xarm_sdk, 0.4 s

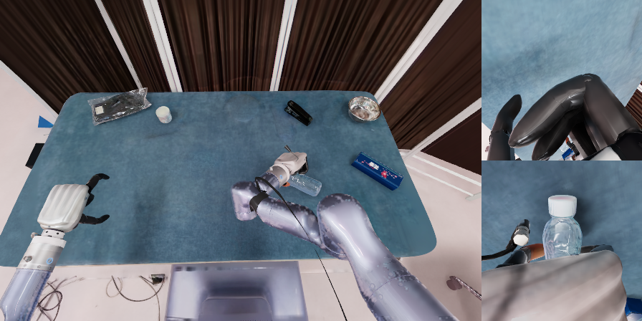R 454 -193 33, -10 -18 -98, 88 -48 0, 49, tips 1 90 125, -9 130 150, -15 76 83, -32 81 78, -49 78 72. L 350 358 149, 40 -44 -80, 89 -2 46, 95, tips 10 70 139, 22 153 144, 24 81 83, 41 86 74, 58 82 68. Camera 146 -1 725, 48 -2 -88, -3 -100 1
right.set_servo_cartesian([453.9, -193.2, 32.5, 179.9, 11.7, 61.3])
right.set_gripper_position(434)
right.move_thumb(1.2, 89.7, 124.6)
right.move_index(-8.9, 130.4, 149.9)
right.move_middle(-14.9, 75.8, 83.0)
right.move_ring(-31.9, 81.0, 77.7)
right.move_little(-48.7, 78.2, 72.1)
left.set_servo_cartesian([350.1, 358.1, 149.4, 150.4, 22.7, 76.4])
left.set_gripper_position(850)
left.move_thumb(9.8, 70.4, 138.7)
left.move_index(21.7, 153.1, 143.6)
left.move_middle(24.4, 81.2, 83.0)
left.move_ring(40.6, 86.0, 73.9)
left.move_little(58.2, 81.9, 68.0)

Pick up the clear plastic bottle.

right.set_servo_cartesian([461.6, -179.8, 75.3, 181.4, 3.1, 62.7])
right.set_gripper_position(0)
